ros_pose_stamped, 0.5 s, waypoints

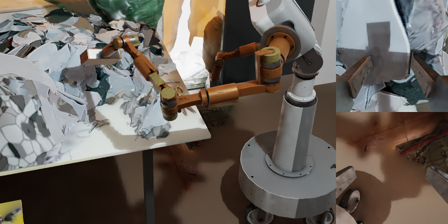R 450 -435 -444, 22 1 -98, 2 -100 0, 84. L 993 142 169, 52 -50 -70, -83 -48 -27, 46. Base. Camera 560 2224 1528, 3 -79 -61, -100 -4 0
right_pose: {position: {x: 0.4502, y: -0.4355, z: -0.4436}, orientation: {x: -0.994, y: -0.008, z: -0.111, w: 0.003}}
right_gripper: {position: 0.0836}
left_pose: {position: {x: 0.9929, y: 0.1415, z: 0.1687}, orientation: {x: 0.773, y: -0.503, z: 0.381, w: 0.073}}
left_gripper: {position: 0.0457}
base: {forward: 0.0000, left: 0.0000, turn_left: 0.000}

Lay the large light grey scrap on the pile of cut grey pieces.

right_pose: {position: {x: 0.4511, y: -0.4354, z: -0.4433}, orientation: {x: -0.994, y: -0.007, z: -0.112, w: 0.003}}
left_pose: {position: {x: 0.9955, y: 0.1396, z: 0.1662}, orientation: {x: 0.772, y: -0.505, z: 0.378, w: 0.076}}
left_gripper: {position: 0.0448}
base: {forward: 0.0000, left: 0.0000, turn_left: 0.001}
